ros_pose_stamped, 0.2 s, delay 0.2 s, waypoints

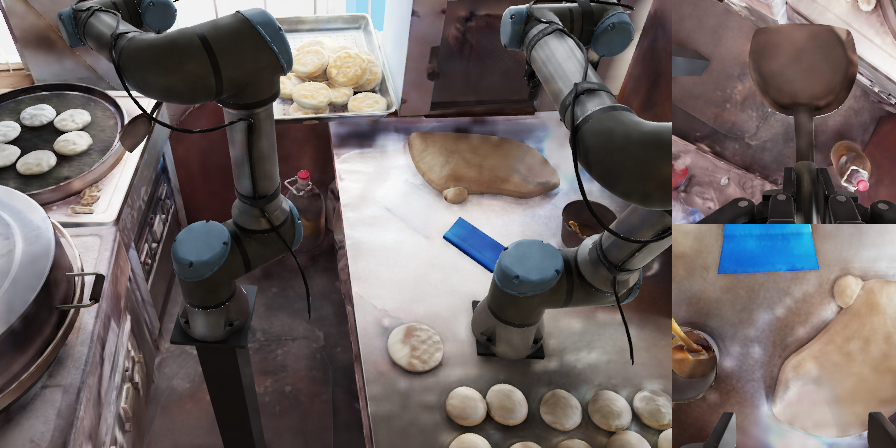R 384 -393 304, 4 4 -100, 72 69 6, 86. L 464 511 246, 0 -1 -100, 80 60 0, 17. Camera -788 1 1102, 70 5 -71, 7 -100 0
right_pose: {position: {x: 0.3838, y: -0.3925, z: 0.3039}, orientation: {x: 0.393, y: 0.919, z: 0.026, w: 0.013}}
right_gripper: {position: 0.0858}
left_pose: {position: {x: 0.4639, y: 0.5106, z: 0.2459}, orientation: {x: 0.447, y: 0.895, z: -0.005, w: 0.005}}
left_gripper: {position: 0.0174}

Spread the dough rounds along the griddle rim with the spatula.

right_pose: {position: {x: 0.3837, y: -0.3925, z: 0.3039}, orientation: {x: 0.393, y: 0.919, z: 0.026, w: 0.013}}
right_gripper: {position: 0.0860}
left_pose: {position: {x: 0.5022, y: 0.7037, z: 0.2434}, orientation: {x: 0.122, y: 0.984, z: -0.017, w: 0.132}}
left_gripper: {position: 0.0002}
